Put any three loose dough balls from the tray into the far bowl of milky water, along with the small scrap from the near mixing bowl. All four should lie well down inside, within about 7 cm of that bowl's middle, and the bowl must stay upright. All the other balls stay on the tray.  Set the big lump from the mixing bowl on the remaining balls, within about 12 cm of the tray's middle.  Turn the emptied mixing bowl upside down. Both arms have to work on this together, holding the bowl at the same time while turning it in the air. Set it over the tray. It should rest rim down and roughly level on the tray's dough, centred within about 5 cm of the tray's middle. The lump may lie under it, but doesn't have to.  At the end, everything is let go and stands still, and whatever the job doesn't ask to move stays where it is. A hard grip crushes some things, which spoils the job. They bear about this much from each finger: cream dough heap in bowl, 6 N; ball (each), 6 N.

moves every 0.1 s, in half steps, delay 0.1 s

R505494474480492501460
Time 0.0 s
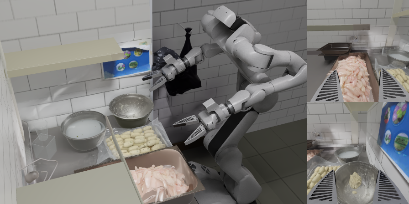C533 R488765694414539467466503594119e644710730 L528758573412534468466498594119e683709628

R508488448459482502460
R504474453452484504460
R500462464451488501467
R499460474451492495475e481530517
R497464478450494490495e479532518
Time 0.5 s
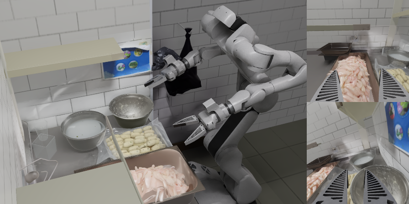C533 R490760684419523446456537582044e641716731 L528758573412534468466498594119e683709628

R498478470451492482500
R497486467453492477500
R496492452455490471500
R495498443458490468500
R493512425470488466500
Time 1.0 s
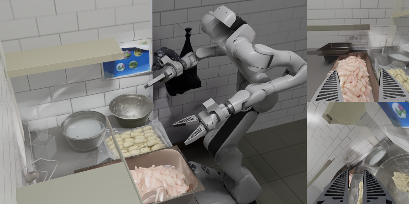C533 R490755675426513434464575555041e635725733 L528758573412534468466498594119e683709628

R491522414481486465500
R493532402499482472500
R496540394516478480500
R497542397531476492500
R496544405540476500500
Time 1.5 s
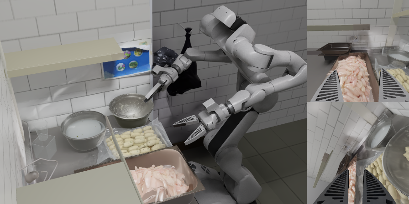C533 R489766654440530426480584551041e619741733 L528758573412534468466498594119e683709628

R496546418548478509500
R496544428550480516500
R497548439552486521500
R500550442551488525500
R505552446545490527500
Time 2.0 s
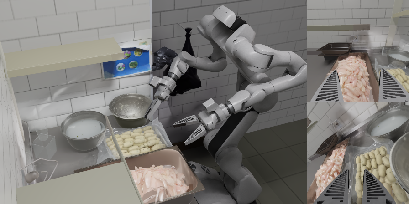C533 R490781635448557436464553577041e601752730 L528758573412534468466498594119e683709628

R507558451543492528500
R512554460537490533500
R515550465531488537500
R522540474525492537500
R530528477521494537500e514492520
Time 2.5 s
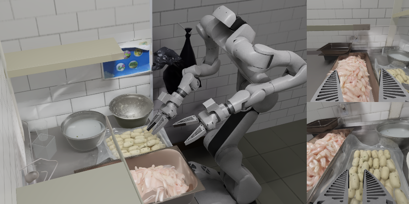C533 R496795623436560451448513584041e596754732 L528758573412534468466498594119e683709628

R515512488511498521500e517494506
R508508495
hold
hold
hold
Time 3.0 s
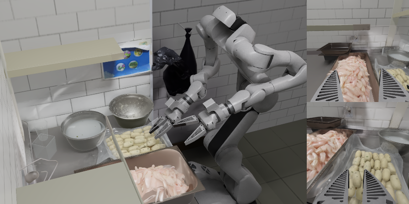C533 R498798621430555454446500584041e597753734 L528758573412534468466498594119e683709628

hold
R497518497500498500500
R491538495500496500500
R485542495499494502500
R480538497
R481530500499498502500e494502498
R484524498
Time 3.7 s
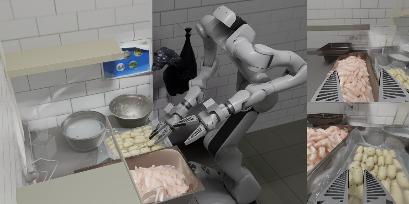C533 R497807619432555452443500582041e595753735 L528758573412534468466498594119e683709628

R489512500500498500495
R495504502500498500495
R493498502500500500492
R496498501500500500492
R496498501500500500494
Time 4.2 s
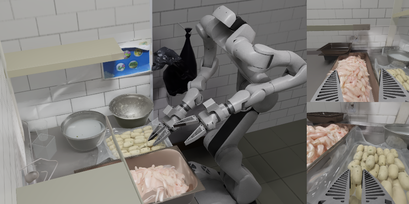C533 R496810619432555451442500581032e594754735 L528758573412534468466498594119e683709628

R495498502
R495498502
hold
hold
R500500500500500500495
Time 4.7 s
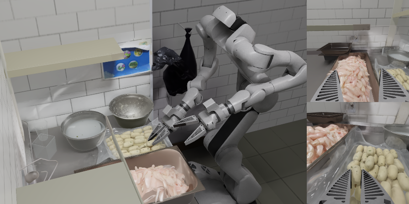C533 R496809619432555451442500581028e594754735 L528758573412534468466498594119e683709628

R500500500500500500495
hold
hold
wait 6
R492470497499508502500
R486438497499516502500
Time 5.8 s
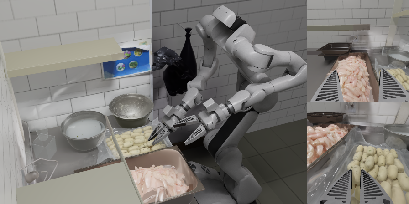C533 R495808620431555453443500582023e594754732 L528758573412534468466498594119e683709628

R461418496497520501500
R436414500497522501500
R399434514497518501500e490508416
R378456520498512499500e467510422
R369468527500512500500
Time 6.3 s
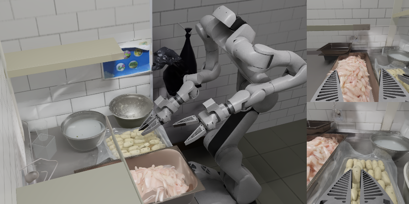C533 R479793622425554463456500590023e593755719 L528758573412534468466498594119e683709628

R368470522500510500500
R367472522500510500500
R365470521501510498500
R367470520501508498500
R365468521500508500500
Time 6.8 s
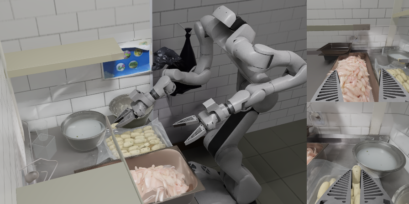C533 R446787630422556471465500594023e573757704 L528758573412534468466498594119e683709628

R365480521501510496500
R363492519501510492500
R378530507505508481500
R390566503508506471500
R418590492509504469500
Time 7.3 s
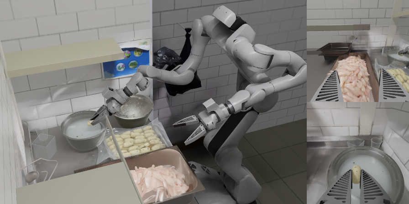C533 R414791636427565479473500596023e546750692 L528758573412534468466498594119e683709628

R438596490508502473500
R458590487506502479500
R468576495504502482500
R478558496504500489500
R479544499505500493500
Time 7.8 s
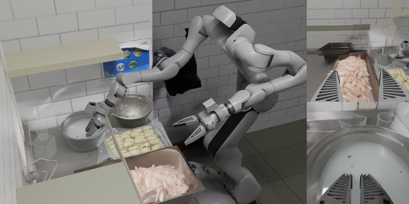C533 R403815634443580484474501597023e525734683 L528758573412534468466498594119e683709628

R487522500
R491502501
R494496500
hold
hold
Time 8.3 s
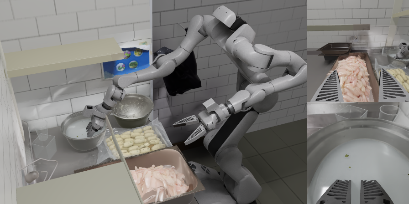C533 R401819634445582485474501597023e520729681 L528758573412534468466498594119e683709628

hold
hold
hold
hold
hold
R500500500500500500519
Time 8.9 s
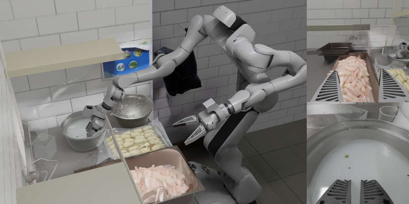C533 R401819634444582485474500597023e520729681 L528758573412534468466498594119e683709628

R500500500500500500519
R500500500500500500511
hold
hold
hold
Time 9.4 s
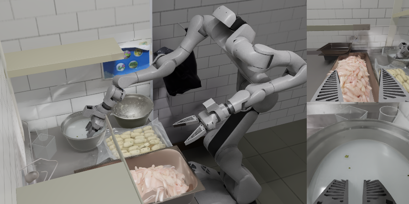C533 R401819634444582485474500597041e521730681 L528758573412534468466498594119e683709628

hold
R506468502498500506500
R509434503495500513500
R524414509494500517500
R531404513493502519500
R562404512491498524500
R592412510490494528500
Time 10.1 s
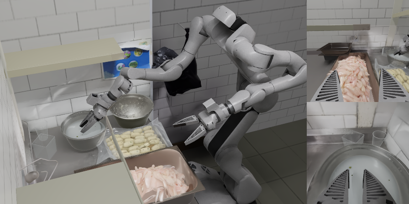C533 R403795635431570482474500597041e533741687 L528758573412534468466498594119e683709628

R631450507491488524500
R648476509492486523500
R653510500495488513500
R651532493500492506500
R648544486502492501500
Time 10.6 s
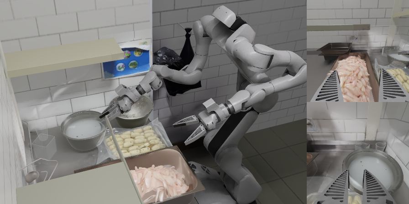C533 R433783633421553470464501593041e564757703 L528758573412534468466498594119e683709628

R645550482501494496500
R638550482501494496500
R635548479501494496500
R615542487503496497500
R602536488501496496500
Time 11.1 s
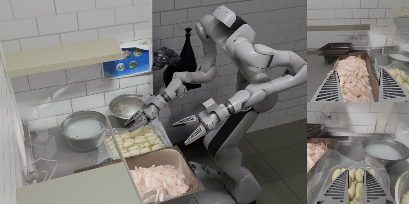C533 R467792626423553465458500591041e588757715 L528758573412534468466498594119e683709628

R577528492
R561526497501498498500
R533516502
R515512505
R504506506
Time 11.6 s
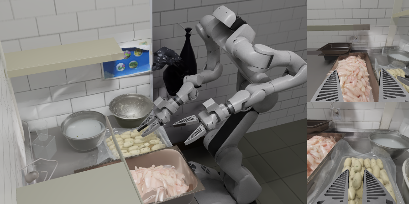C533 R482796623425554463456501590041e597754720 L528758573412534468466498594119e683709628

R504506506
R504506506
R503504503
hold
hold
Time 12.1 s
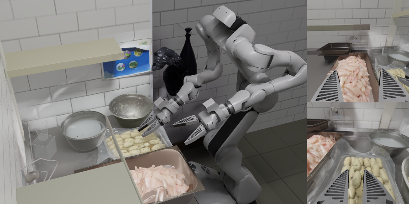C533 R482797623425554463456500590041e598754720 L528758573412534468466498594119e683709628

hold
R496518499
R491538495
R489546494
R485538495
R484528496
R484522498
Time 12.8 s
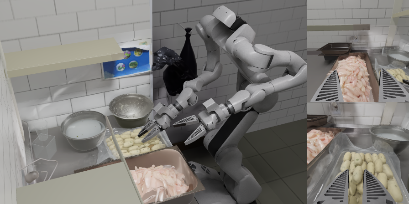C533 R482806622425555463456501590041e597755720 L528758573412534468466498594119e683709628

R487510502499500502495
R489500502499500502495
R489496502501500503492
R490498503502500501492
R491498501500500500494
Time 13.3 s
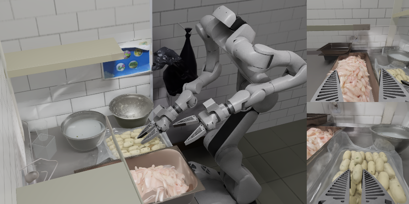C533 R481808622425555463456500590031e596755721 L528758573412534468466498594119e683709628

R495498502
hold
hold
hold
R501502498500500500495
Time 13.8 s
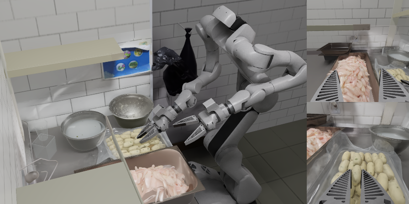C533 R480808622425554463456500590028e596755720 L528758573412534468466498594119e683709628

R500502500500500500495
hold
hold
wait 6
R494468498
R487436495499496502500
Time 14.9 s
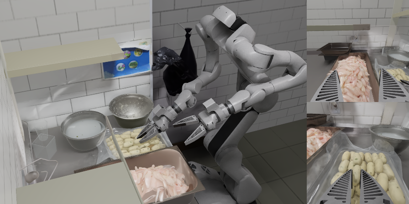C533 R480807622425555463456500590023e595755720 L528758573412534468466498594119e683709628

R454416504
R427414514
R395432526499506502500
R373452533500510500500
R366466536500512500500
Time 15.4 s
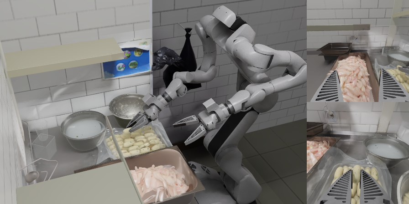C533 R463791627424554464457500590023e585757714 L528758573412534468466498594119e683709628

R366466536500512500500
R366466536501512498500
R366466536501512498500
R364476536501510496500
R366488536503510492500
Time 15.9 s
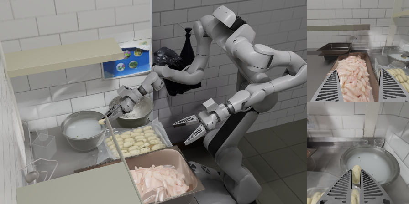C533 R429785638422556473468500595023e561756702 L528758573412534468466498594119e683709628

R376526536507508481500
R387560531508506473500
R412584521509504469500
R429596513508504471500
R452590502506502477500
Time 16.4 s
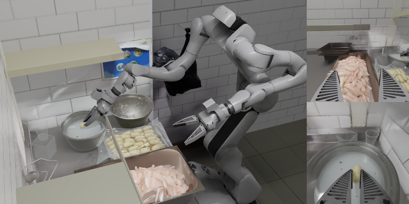C533 R403801646434573481473501596023e533745693 L528758573412534468466498594119e683709628

R464578500506502483500
R477560500507500488500
R482544498505500491500
R486518497
R492500499
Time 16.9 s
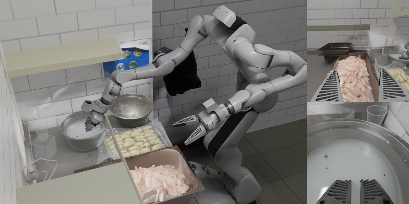C533 R398819646445582485475501597023e519733688 L528758573412534468466498594119e683709628

R496494501
R497496501
hold
hold
hold
hold
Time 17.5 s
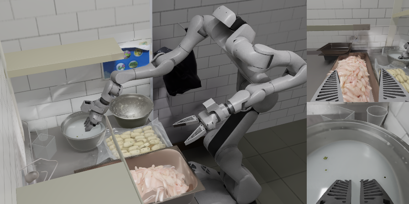C533 R397819646445582485475501597023e518731687 L528758573412534468466498594119e683709628

hold
hold
R501500498500500500519
R500500500500500500519
R500500500500500500511
hold
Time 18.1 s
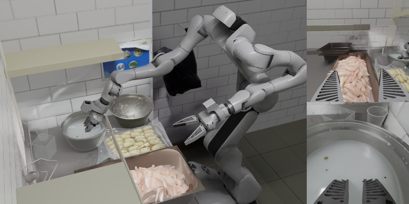C533 R397819645444582485475501597040e519732687 L528758573412534468466498594119e683709628

hold
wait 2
R504470501500500506500
R508438503498500512500
R521418508494500517500
R526408510491500518500
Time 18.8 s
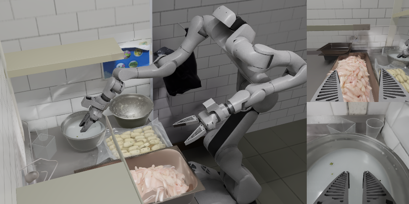C533 R396808645439577484474499597041e523736689 L528758573412534468466498594119e683709628

R553408500492498523500
R576410489490496526500
R612444468490492522500
R631472456491488518500
R639492451492488516500
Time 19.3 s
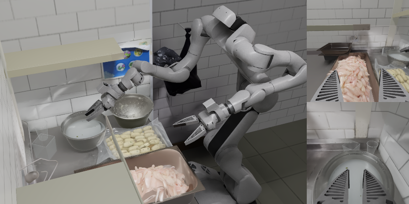C533 R412784641424561476470500595041e545751697 L528758573412534468466498594119e683709628

R635504457495488515500
R632528454498486506500
R625546454500486500500
R615550452501486498500
R610552455501486498500
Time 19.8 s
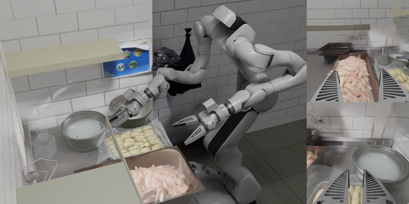C533 R444787627423553464458500591041e570758708 L528758573412534468466498594119e683709628

R594544464501488498500
R581538470501490498500
R562528476501494498500
R549524482501496498500
R526514492
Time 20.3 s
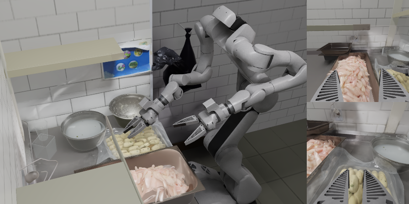C533 R465795617427554457449500586041e581758714 L528758573412534468466498594119e683709628

R510510502
R501506504
R501506503
R501506503
R501504503
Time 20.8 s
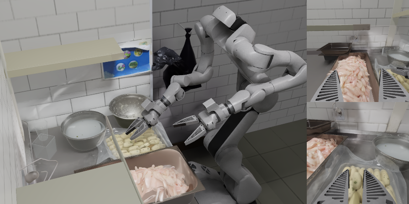C533 R467796616428554457449500586041e582758715 L528758573412534468466498594119e683709628

hold
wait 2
R496520499500498500500
R493538495500496500500
R491544495500494500500
R488538493
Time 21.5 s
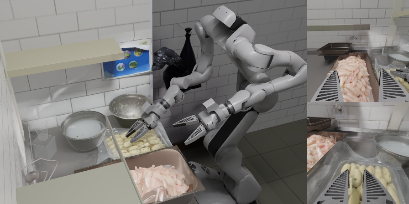C533 R467803616429555455447500585041e582758716 L528758573412534468466498594119e683709628

R487528495499496502500
R489520494
R491508495500496500495
R496500494500498500495
R497496497500498500492
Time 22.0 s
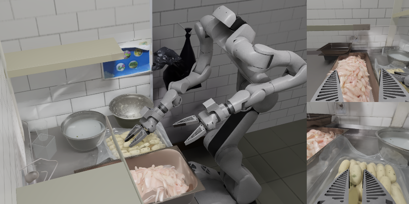C533 R465808616430555454445500584035e580758718 L528758573412534468466498594119e683709628

R497496497500500500492
R497496497500500500494
R498496495
hold
hold
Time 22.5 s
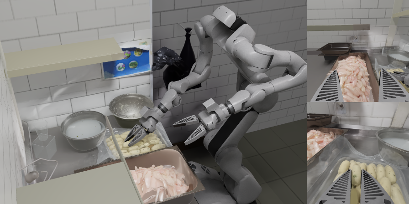C533 R464808615430555454445500584027e579759718 L528758573412534468466498594119e683709628

hold
R503500499500500500495
R503500499500500500495
hold
hold
hold
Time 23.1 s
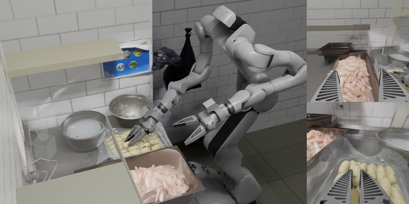C533 R464808615430555454445500584023e579758717 L528758573412534468466498594119e683709628

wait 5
R492470499497506501500
R486438497497510501500
R461418507497516501500
R433410520499520502500
R400428540500518500500
R381446553498516499500
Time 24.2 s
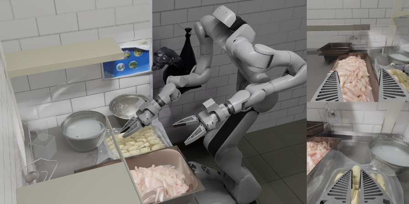C533 R456793618425554463455500589023e576758708 L528758573412534468466498594119e683709628

R371456562500516500500
R374462561501516498500
R373470558499514496500
R371476555500514494500
R378518543506512483500
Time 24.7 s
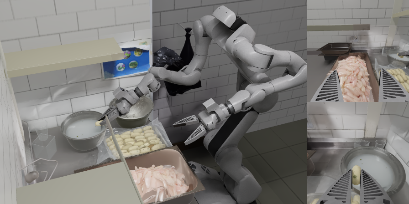C533 R425786634422557474468500595023e557755698 L528758573412534468466498594119e683709628

R385556529508508471500
R408582513507506469500
R425588502506504470500
R449586494504502476500
R461572496504502482500
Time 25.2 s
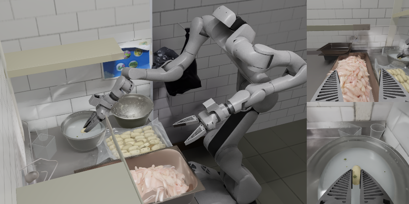C533 R404806640437576483473500596023e530741688 L528758573412534468466498594119e683709628

R473558499503502486500
R477542500503500491500
R481514500
R487496502
R491494501
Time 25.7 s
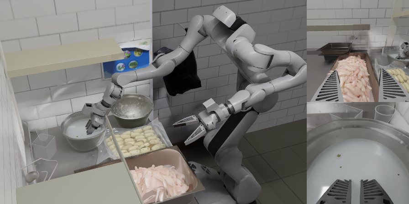C533 R400819639446582485474500597023e519730684 L528758573412534468466498594119e683709628

R493496502
R493494502
R493494502
R495496502
R496498501
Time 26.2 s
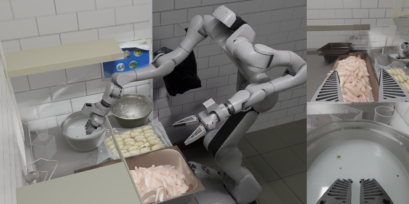C533 R400818639445582485474500597023e519730683 L528758573412534468466498594119e683709628

hold
hold
hold
hold
R500500500500500500514
R500500500500500500514
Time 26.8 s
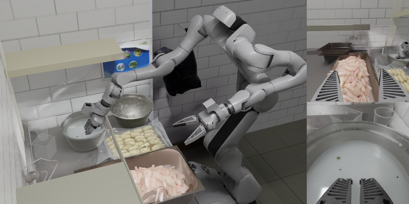C533 R399818639445582485474500597025e519730683 L528758573412534468466498594119e683709628

R500500500500500500508
hold
hold
hold
R506470500497506508500
R511440500495510515500
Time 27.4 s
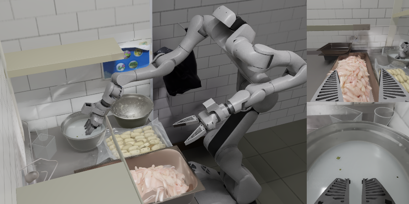C533 R398816639443581485475500597035e521732684 L528758573412534468466498594119e683709628

R526426503491506520500
R533416510490502526500
R558412521493498531500
R585418524494492534500
R605448551496494528500
